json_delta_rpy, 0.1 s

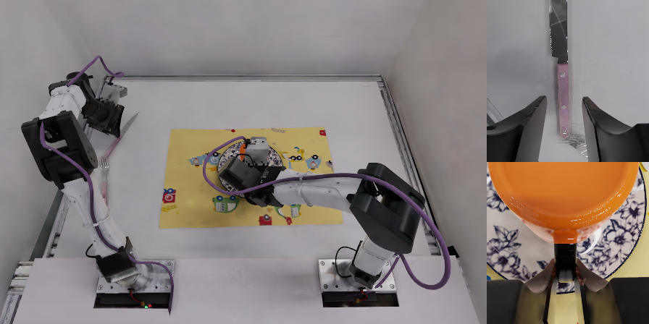R 265 -24 72, 72 -1 -69, 0 -100 2, 14. L 456 454 51, 32 -13 -94, -35 -94 1, 35. Camera -111 12 851, 49 0 -87, 0 -100 0

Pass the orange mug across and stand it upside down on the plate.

{"right": {"position": {"x": -0.8, "y": 1.2, "z": -4.8}, "rotation": {"roll": 0.2, "pitch": -1.5, "yaw": -0.2}, "grip": 0.00}, "left": {"position": {"x": -1.9, "y": 1.2, "z": -6.1}}}
